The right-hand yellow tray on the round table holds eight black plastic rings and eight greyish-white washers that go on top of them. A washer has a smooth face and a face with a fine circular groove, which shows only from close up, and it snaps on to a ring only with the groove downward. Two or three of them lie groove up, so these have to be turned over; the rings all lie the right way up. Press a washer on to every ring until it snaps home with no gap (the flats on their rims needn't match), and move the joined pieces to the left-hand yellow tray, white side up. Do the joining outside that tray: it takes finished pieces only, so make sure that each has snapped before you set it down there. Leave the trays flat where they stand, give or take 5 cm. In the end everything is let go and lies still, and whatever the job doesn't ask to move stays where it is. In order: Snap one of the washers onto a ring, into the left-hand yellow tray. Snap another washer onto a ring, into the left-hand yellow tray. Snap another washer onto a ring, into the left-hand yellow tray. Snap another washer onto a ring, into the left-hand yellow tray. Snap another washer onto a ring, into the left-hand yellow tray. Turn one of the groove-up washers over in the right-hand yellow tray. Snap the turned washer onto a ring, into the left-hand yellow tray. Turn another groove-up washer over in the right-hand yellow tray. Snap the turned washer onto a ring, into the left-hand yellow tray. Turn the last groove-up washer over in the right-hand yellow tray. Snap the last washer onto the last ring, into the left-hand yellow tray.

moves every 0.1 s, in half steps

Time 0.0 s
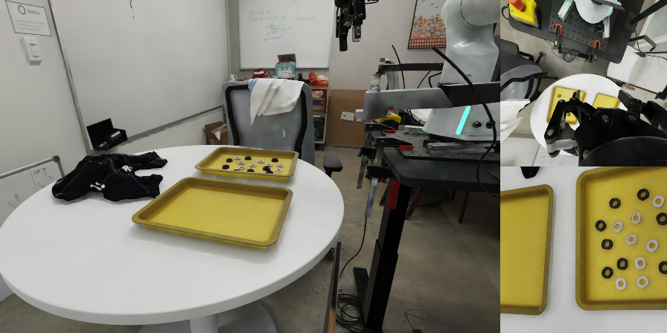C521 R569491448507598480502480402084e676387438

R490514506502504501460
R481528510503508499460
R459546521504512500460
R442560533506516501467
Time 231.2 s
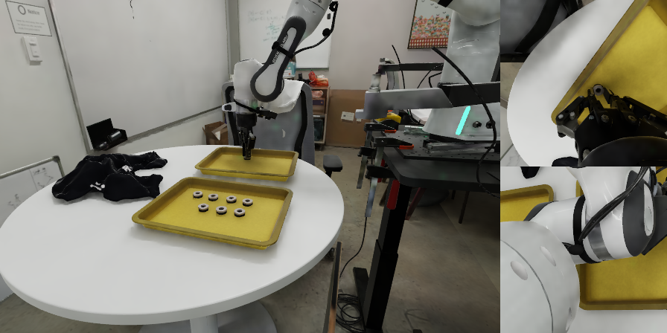C521 R496583492500600500537500407025e576437471

R500430475
R501426460
R509430448
R519448456498502495490
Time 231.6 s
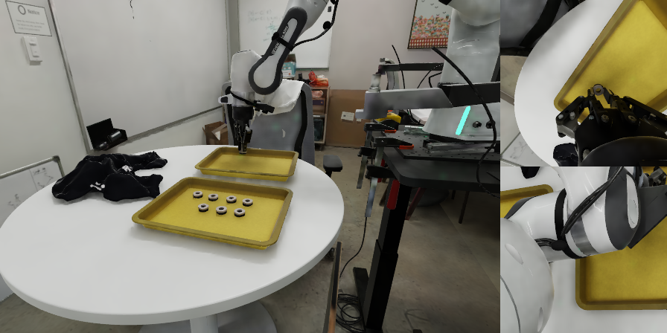C521 R492576489497600501538502407025e577433469

R528464469498502492490
R530476482498502492490
R531482489498504492490
R528482490497504494490
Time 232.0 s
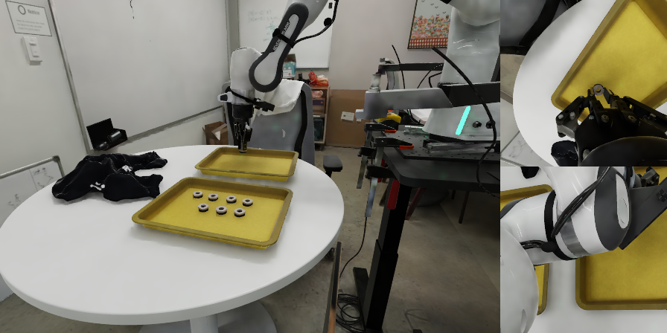C521 R492575487498600500538501408025e578431468

R527482492497504494490
R522482493498502495490
R514484494
R507490495
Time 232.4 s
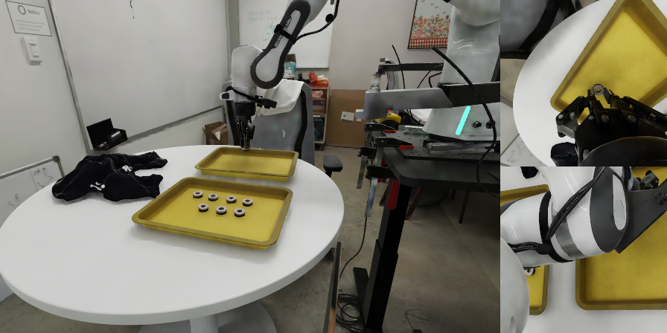C521 R495573486500600500537500407025e579429467

R503496495
R501502498
R497506501
R496506503
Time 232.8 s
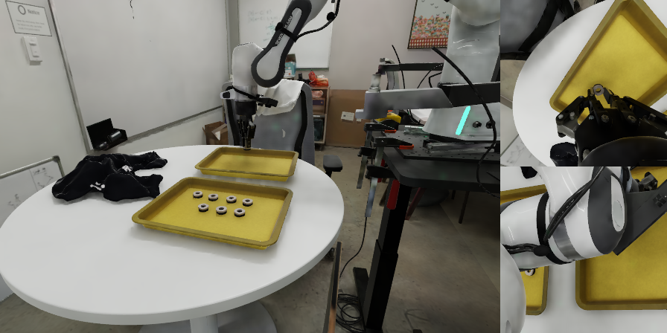C521 R496572486501600500537499407025e579428467

R495504502
R495504502
R494504499
R495504502
R495504502
R495504502
R495504502
R495504502
R495504502
R495504502
R495504502
R495504502
R497502501
hold
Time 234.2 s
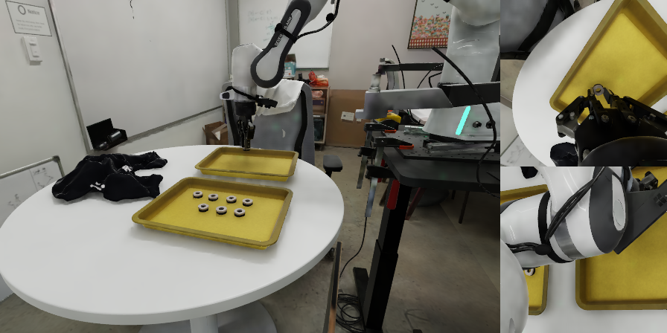C521 R496573486500600500537499407025e579428467

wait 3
R500488487
R503474472500502500490
R509468446500504500490
R515462424500506500490
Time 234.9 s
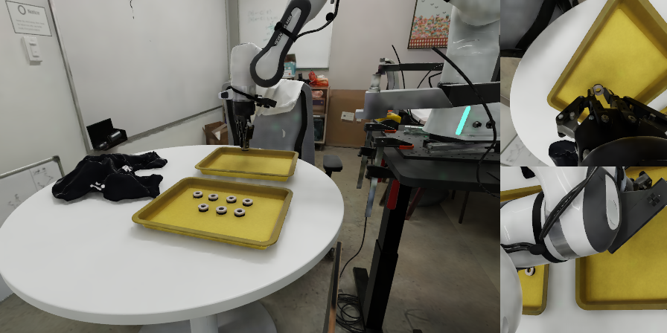C521 R494572482500600499537499407025e579428466

R525460411501508498490
R533462404503508499490
R537466402503508499490
R540470403503508499490
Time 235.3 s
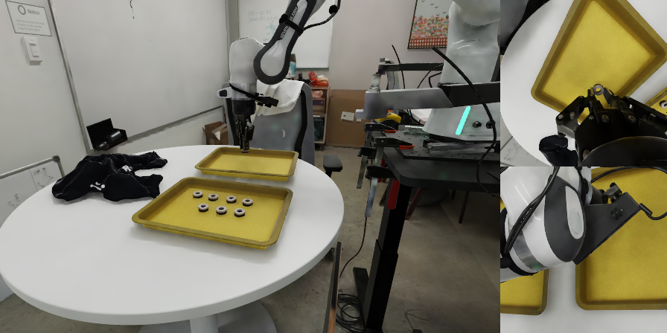C521 R495569467500600498534499406025e579424460

R537474434503506499490
R537476436503508499490
R536478433503508499490
R536480419503508499490
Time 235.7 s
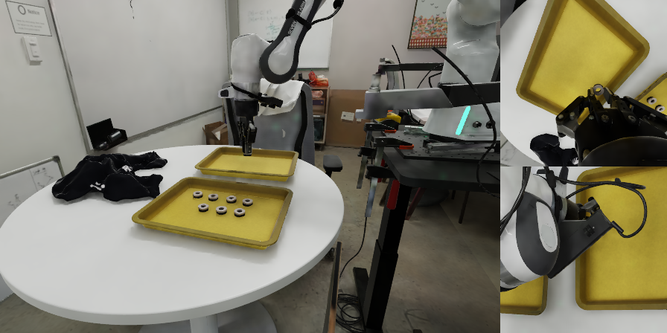C521 R497568456500600498532498405025e579421455

R533482438503506499490
R533484434503506499490
R534484432504508500490
R534486423504508500490
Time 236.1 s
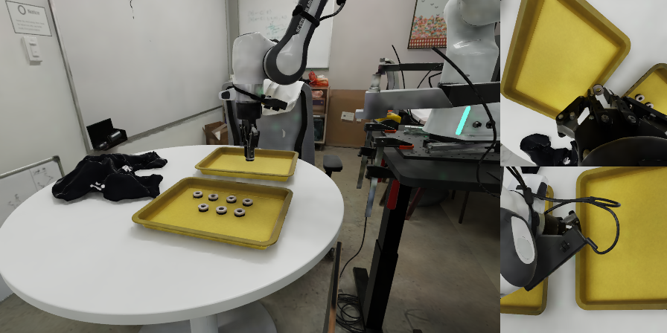C521 R499568444500600498531498405025e579420450

R531486442504508500490
R530488439504506500490
R530490439504508500490
R531492428504508500490
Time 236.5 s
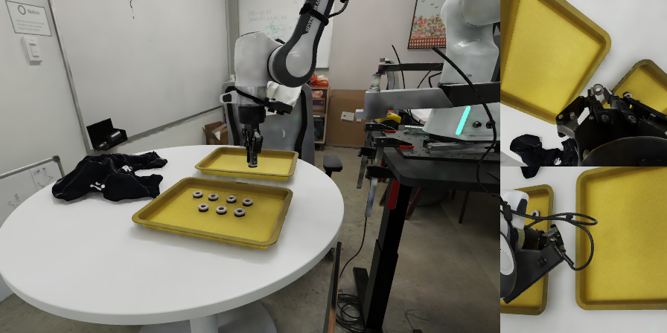C521 R501569432501600498528498404025e578419444

R528492447504506500490
R526496443504506500490
R527500442504508500490
R528506431504508500490
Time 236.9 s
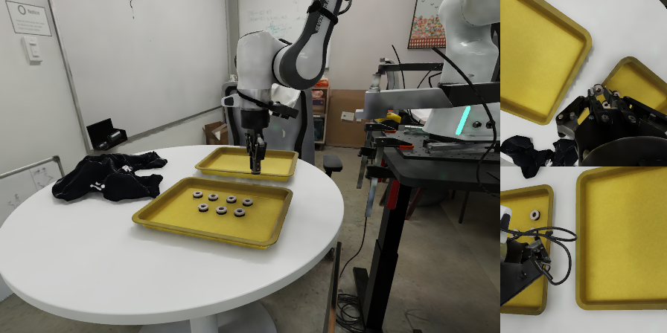C521 R503570421501600498526498404025e578420439

R524504447504506502490
R523516444504506502490
R521526443504506502490
R521534439504506500490
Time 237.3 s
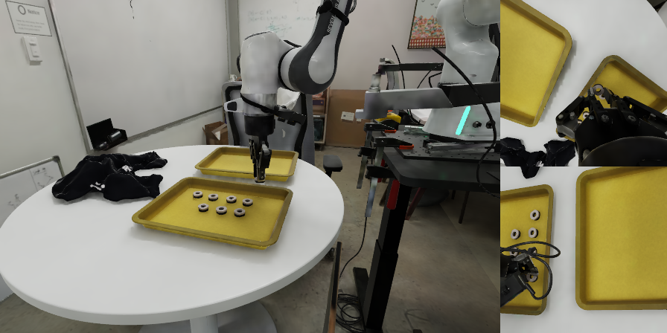C521 R505572412500600498525498403025e578420433

R516528452504506500490
R510532460
R502534471
R498536478
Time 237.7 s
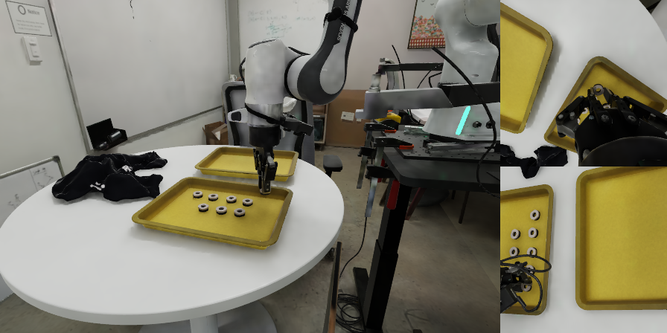C521 R509577402501600499524499403025e577423428

R498534483
R496530486
R496522491
R496520495
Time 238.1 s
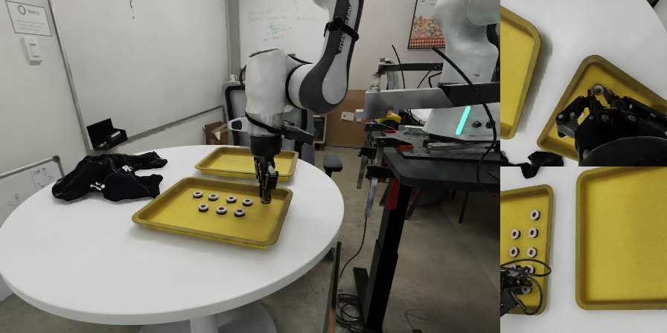C521 R509581399501600499524498403025e575427426

R496520500
R496520503
R496522503
R496518503
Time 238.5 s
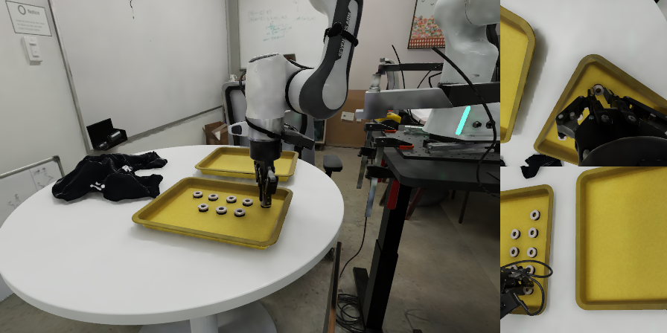C521 R509583399501600499523498403025e574429425

R495512504
R497508505
R497508505
R497508505
R497508505
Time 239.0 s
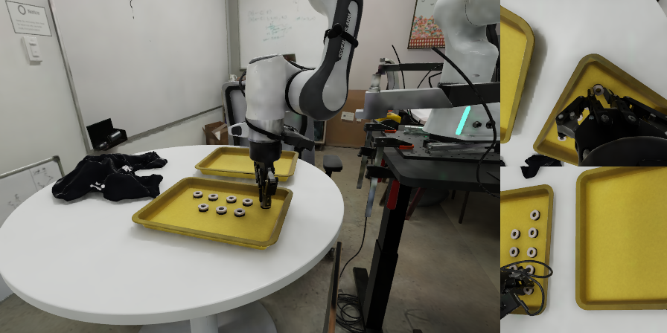C521 R509584399501600499523499403025e574429425

R497508505
R497508505
R497508505
R497508505
R497506505502500501514
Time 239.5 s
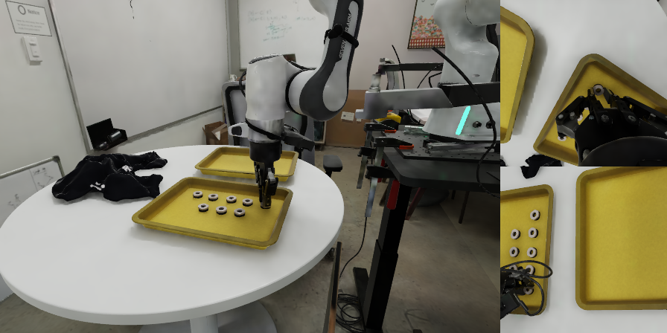C521 R509584399501600499523499403025e574429425

R497506505502500501513
R497504505502500501513
R497502505502502501506
R498490504
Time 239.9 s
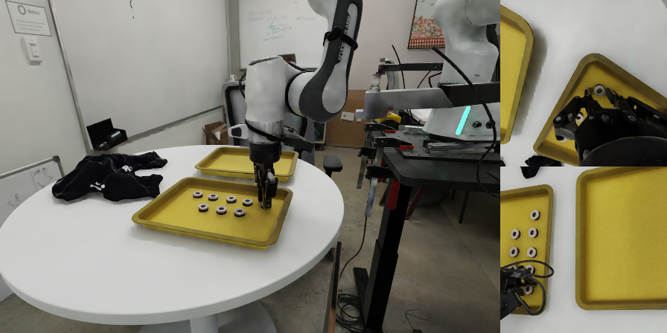C521 R508585399501600499523499403038e574430425

R499478502
R501444503
R504412502
R507372504
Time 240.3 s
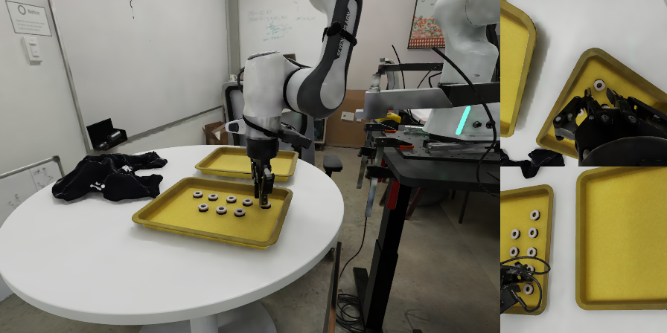C521 R505580398498600499523500403038e575427425

R520342506
R530340507501500494500
R538348509501500494500
R544392512501502494500
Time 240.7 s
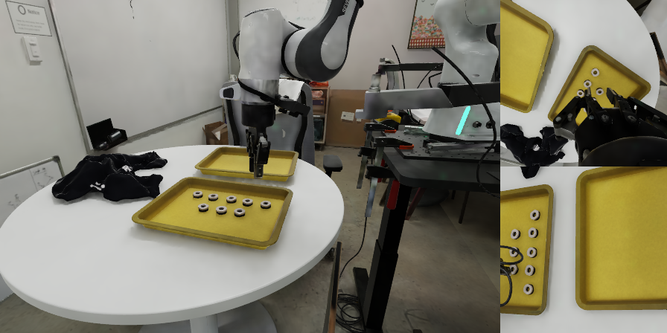C521 R503563398497600500523500403038e582416427

R545434513500502491500
R544468510500502491500
R539484507500502491500
R535486507499502493500
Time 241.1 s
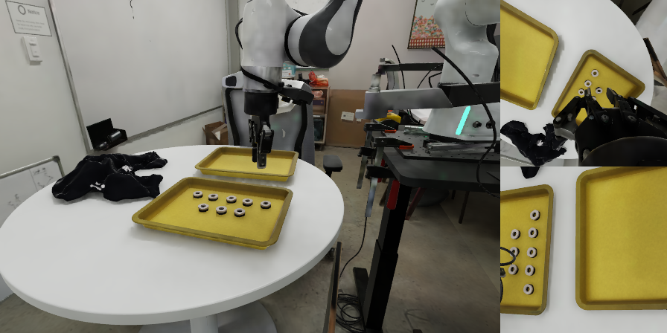C521 R505557399498600501523501403038e585411428

R531484505499502493500
R525482504498502495500
R517482502
R508488502
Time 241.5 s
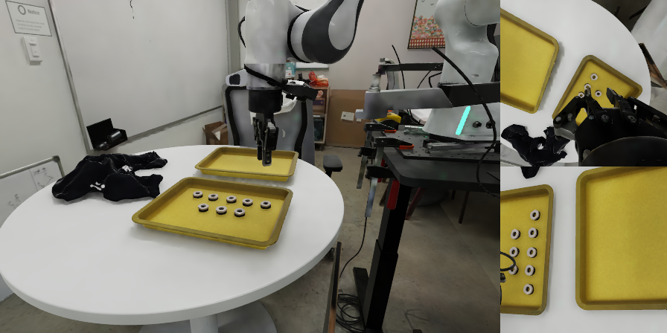C521 R508555399500600500522500402038e587410428

R504494500
hold
R498504499
R496506500
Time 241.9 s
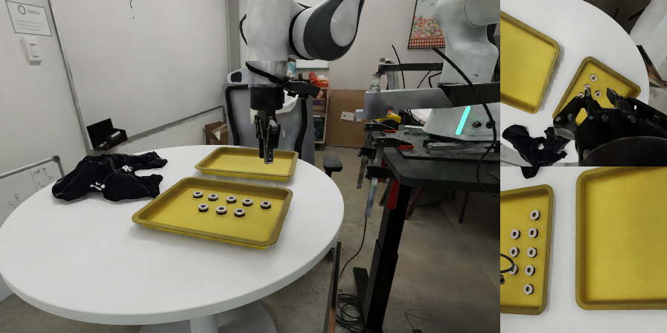C521 R509554399500600500522500402038e587409429

R496504500
R496504500
R494504499
R494504499
R494504499
R494504499
R494504499
R495504497
R495504497
R495504497
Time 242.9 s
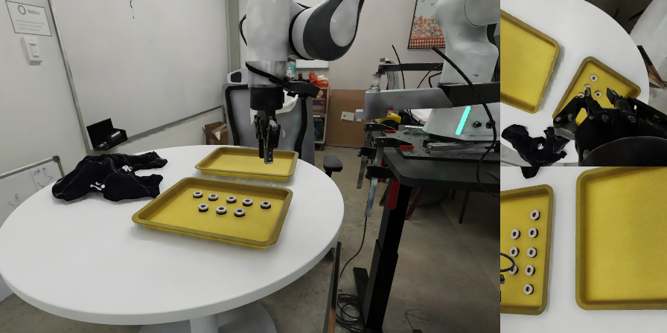C521 R509554399500600500523500403038e587409429

R495504497
R496502498
hold
hold
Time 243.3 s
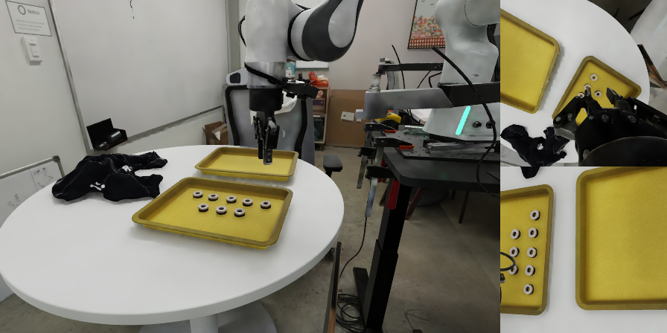C521 R508555399500600500523500403038e587409429

hold
hold
hold
hold
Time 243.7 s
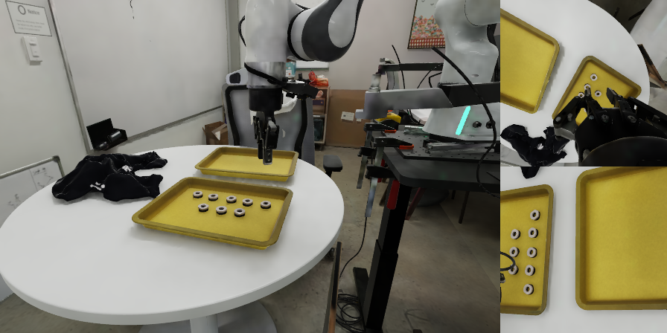C521 R508555399500600500523500403038e587409429

hold
hold
hold
hold
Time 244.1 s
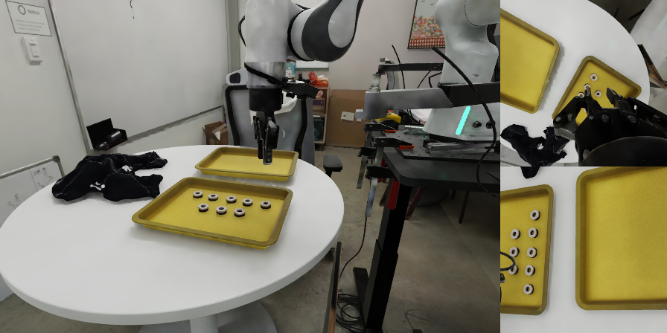C521 R508555399500600500523500403038e587409429

hold
hold
hold
hold
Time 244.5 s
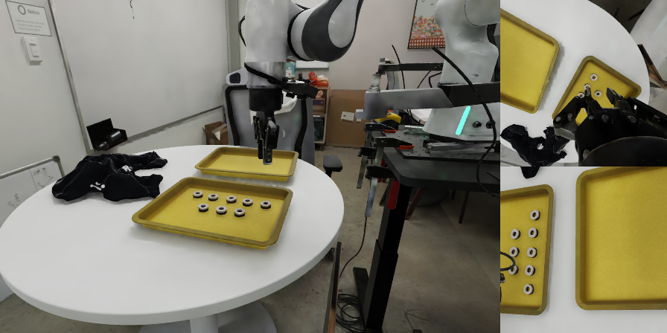C521 R508555399500600500523500403038e587409429

done
